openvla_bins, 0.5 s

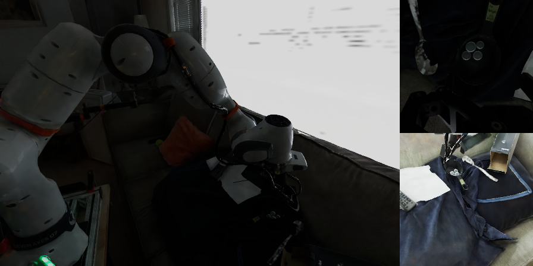R 278 242 735, 18 82 55, -59 -36 72, 88. Camera 738, -2 -90 -45

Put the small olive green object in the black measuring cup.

128 128 128 128 128 128 255
